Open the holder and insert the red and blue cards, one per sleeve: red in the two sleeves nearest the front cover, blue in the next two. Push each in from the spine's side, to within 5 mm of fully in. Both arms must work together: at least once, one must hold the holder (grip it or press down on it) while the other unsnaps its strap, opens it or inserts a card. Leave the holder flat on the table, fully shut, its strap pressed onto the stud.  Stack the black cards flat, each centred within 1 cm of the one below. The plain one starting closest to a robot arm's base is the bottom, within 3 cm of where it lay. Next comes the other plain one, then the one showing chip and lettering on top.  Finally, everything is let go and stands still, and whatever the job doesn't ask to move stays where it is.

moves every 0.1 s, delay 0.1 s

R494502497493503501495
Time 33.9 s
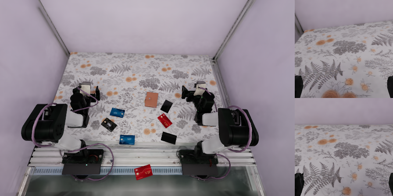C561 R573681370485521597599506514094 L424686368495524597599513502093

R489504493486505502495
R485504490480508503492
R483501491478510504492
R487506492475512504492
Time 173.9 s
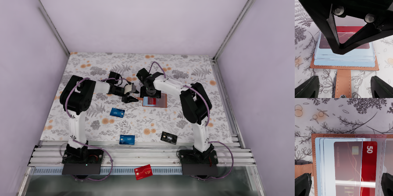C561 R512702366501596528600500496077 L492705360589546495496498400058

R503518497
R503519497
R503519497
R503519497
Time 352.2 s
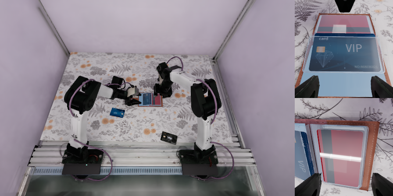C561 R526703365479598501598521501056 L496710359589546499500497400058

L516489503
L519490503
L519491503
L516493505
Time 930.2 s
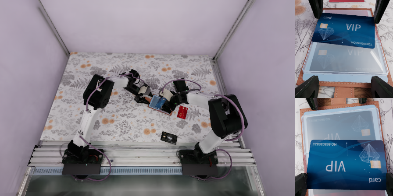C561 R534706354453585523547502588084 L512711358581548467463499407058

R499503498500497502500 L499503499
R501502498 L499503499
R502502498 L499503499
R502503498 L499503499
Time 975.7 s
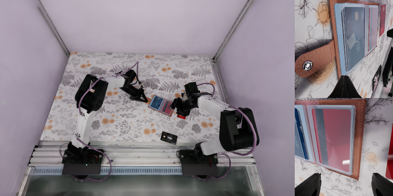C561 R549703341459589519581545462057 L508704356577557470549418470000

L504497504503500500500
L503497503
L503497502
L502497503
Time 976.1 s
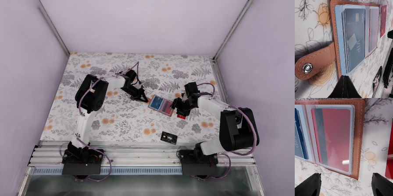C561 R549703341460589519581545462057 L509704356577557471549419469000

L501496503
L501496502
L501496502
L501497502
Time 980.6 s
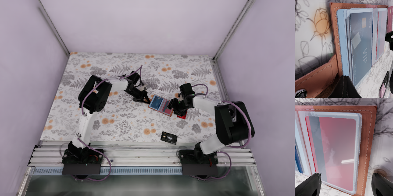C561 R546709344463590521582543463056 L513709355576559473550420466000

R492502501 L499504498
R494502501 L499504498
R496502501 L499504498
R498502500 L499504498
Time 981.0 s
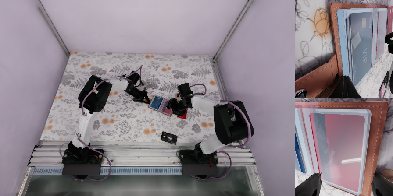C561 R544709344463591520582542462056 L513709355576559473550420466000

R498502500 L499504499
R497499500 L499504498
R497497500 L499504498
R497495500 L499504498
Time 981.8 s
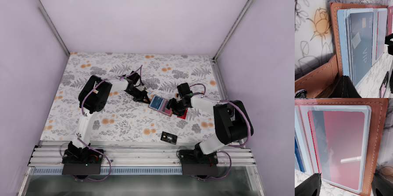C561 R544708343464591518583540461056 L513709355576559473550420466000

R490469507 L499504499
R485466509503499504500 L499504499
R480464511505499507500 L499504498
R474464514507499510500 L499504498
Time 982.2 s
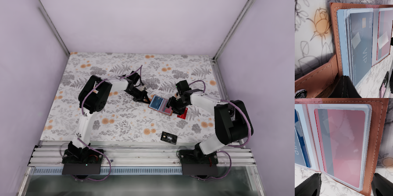C561 R543705343466593516584537460056 L513709355576559473550420466000

R468464517508499513500 L499504499
R463465520509499516500 L498495499
R463468522509500516500 L498486499
R465473522509501515500 L485481506
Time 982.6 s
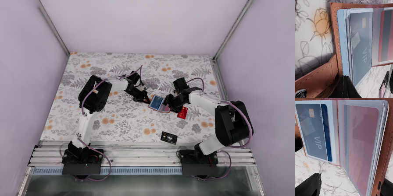C561 R537700346461590518582543462056 L513709355576559473550420466000

R465477522508500514500 L473477513
R467481521507500513500 L464473519
R465484523508500515500 L472469514503500503521
R462484524509500517500 L484467507507499505521
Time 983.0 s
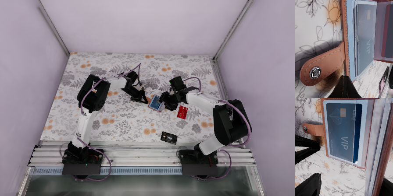C561 R529698349453586522577552463056 L508708356574561470553421469002

R462488524511500520500 L496470500507501504516
R463494522511500521500 L500471500507501503500
R477502515510500519495 L499471503506500500500
R490507508508499517495 L498471505505500499500
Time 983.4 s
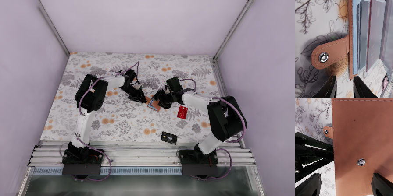C561 R521699354443577528569564466056 L505707356570565471556424468020

R499507504508499515492 L498471506505500498500
R503505504508499514492 L498471506505500498500
R503505503506499511492 L499471506506500498500
R505504503505499508492 L502473507506500496500
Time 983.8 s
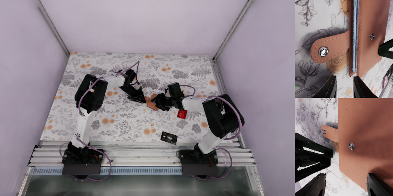C561 R520704353434568531561573470045 L505706355569566471559425468020

R506507503504500505492 L504478507505500496500
R506507502503500503492 L503489505503500497500
R507508500502500502492 L502498503
R508510500501500501492 L501502501
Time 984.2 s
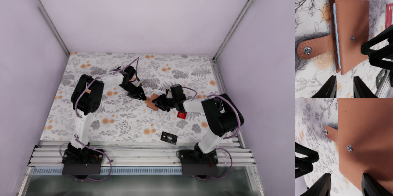C561 R520705353430563533557578473034 L505700357570566474557426464020

R509511499500500501492 L501502501
R509510499500500500492 L501502501
R508512499500500499492 L501502501
R507513498500500498492 L501502501
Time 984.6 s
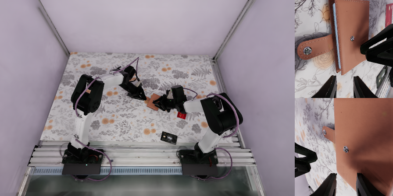C561 R521706353428561533555579474022 L505700357570566474557426464020

R507514499500500498492 L501502501
R508512498500501498492 L501502501
R508511498499501498494 L501502501
R508510498499501497495 L501502501
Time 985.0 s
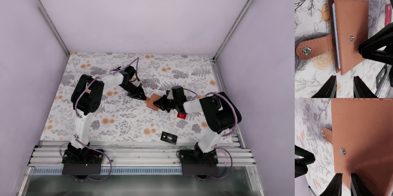C561 R521707353427560534554580475011 L505700357571566474556426464020

R507509498499501497495 L501502501
R507508498499501497495 L500502501
R507507499 L500503500
R506505499 L499504500
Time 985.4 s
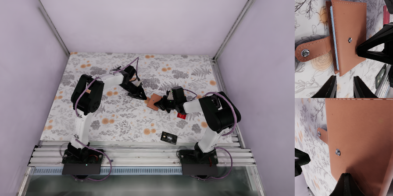C561 R521708353428560534555580474000 L506699357571565474556425464020

R505505498 L499504500
R505505498 L499503499
R505505498
R504505498
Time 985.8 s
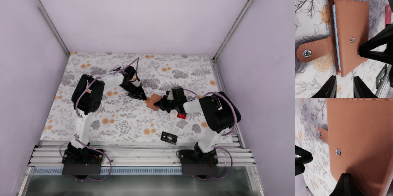C561 R521708353428560534555580476000 L505700357571566474556425464020

R504505498
R504505498
R504505498
R504504498
R504504498
R504504498
R503503499
R503503499
R503503499
R502503499
R502503499
R502503499
R502503499
R502503499
R502503499
R502503499
R502503499
R502489499
R502475499
R502476499
R497477501
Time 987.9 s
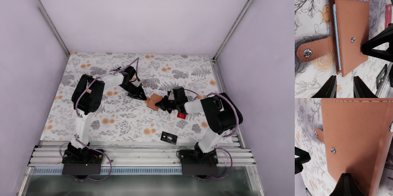C561 R524708352431564534557577471000 L505700357571566474556425464020

R489477506504497504500
R486477508506496506500
R485476509507496506500
R485476509507496506500
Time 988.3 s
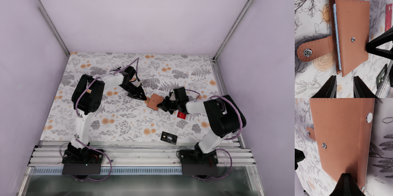C561 R526708351434567532559574467000 L505700357571566474556425464020

R486477508507496506500
R487478510507496506500
R488479511508497506500
R489481509507497506500
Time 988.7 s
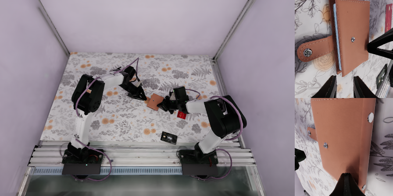C561 R526707351434567532559574467000 L505700357571566474556425464020

R491486505505497505500
R493491503504497504500
R495495502503498502500
R496497502
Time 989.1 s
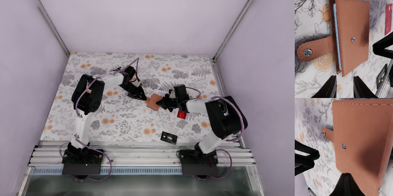C561 R524703353430563534556578471000 L505700357571566474556425464020

R498500501
hold
hold
R501502499
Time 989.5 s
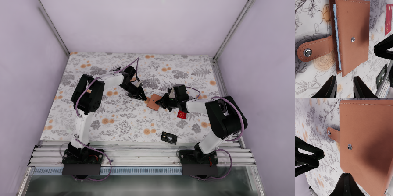C561 R523702353429562534556579473000 L505700357571566474556425464020

R501502499
R501502499
R501502499
R501502499
R501502499
R501502499
R504502499505496497540 L504502500500501500500
R506502499511491495540 L508505499500502500500
R508502499517487493540 L513508498
R511502499519484492527 L517511498500503500500
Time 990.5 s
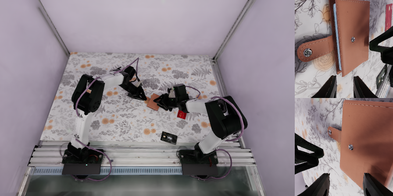C561 R523702353429562534559578481041 L505700357571566474556425464020

R512502498521483491521 L515511499500503500500
R514502497521483491509 L513511498500503500500
R515503497521483491500 L509512499
R515503494521483491500 L507513500
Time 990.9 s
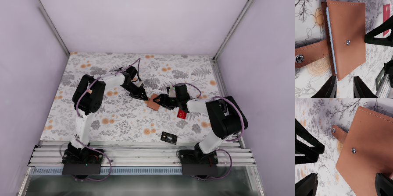C561 R524702354428560535566575507064 L507700357571565474555425462020

R514503493521482491500 L506513499
R514503492521482491500 L506513499
R513503493521482492500 L505511499
R513503493521482492500 L504507499
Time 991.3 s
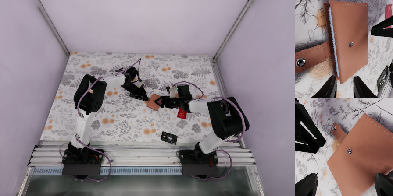C561 R527701355428559536569564533064 L508702357571565473555425463020

R513503493521482492500 L503501500
R512502493521481492500 L501498501
R512501493521481492500 L500498501
R512501493521481492500
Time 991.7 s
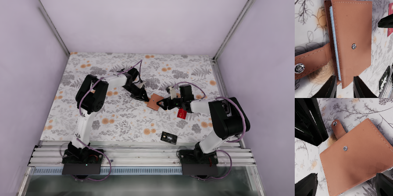C561 R529701354427558535566549557064 L509704356570565472555425463020

R512502491520481492500
R512503490520481492500
R512504489519482492500
R512505488519482492500
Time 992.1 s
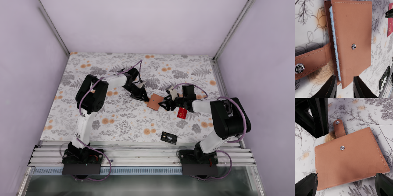C561 R531700355426556536558528577064 L509703356570565472555425463020

R512505488518482492500
R512504488518481492500
R509504488512486494500
R506504488506491497500
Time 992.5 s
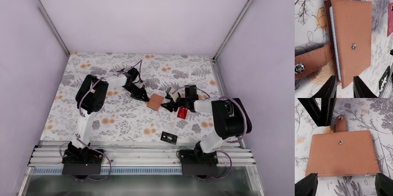C561 R534700355425556535546506589064 L509703356570565472555425463020

R503503489501495499500
R503503489498498501500
R503503489496499501500
R503503490496500502500
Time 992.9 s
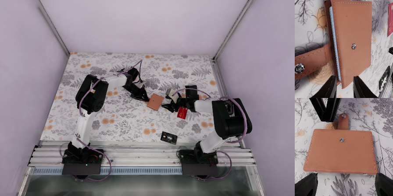C561 R534700354425556534540499592064 L509703356570565472555425463020

R503504491496500502500
R503504493496500501500
R501503496
R500501498
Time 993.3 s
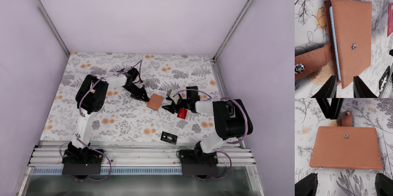C561 R535700352424556532540502592064 L509703356570565472555425463020

hold
hold
hold
hold
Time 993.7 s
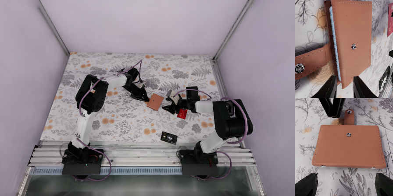C561 R535701351424557531540503592064 L509703356570565472555425463020

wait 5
R499503502 L500502500
R498507503501501500500 L500505501
R497511504501502500500 L499507501
R496515504 L499510501
R497519503499504500500 L499510499
R496519502499504499500 L499510498
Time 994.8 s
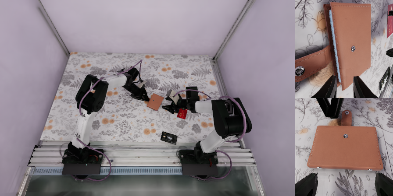C561 R535702353423555533540502591064 L509703357571565473554425462020

R496516502499503499500 L499510497
R496514503 L498510497
R496513503 L498510497
R496514502 L498510497
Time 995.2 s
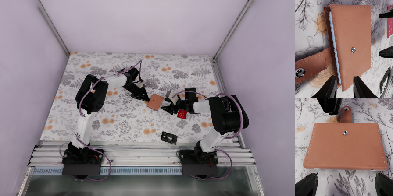C561 R534705353423555533541503591064 L510703357571565473554425461020

R495515502 L499509497
R497513502500502498500 L499509497
R498511501500503498500 L499508498
R499509501500503498500 L499506498
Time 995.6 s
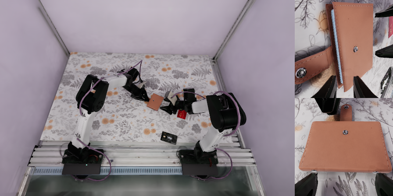C561 R533707353423555533541503591064 L509705357571565473555425462020

R499508500500502498500 L499502499
R499509499
R500509499499502498500
R500508498498502498500
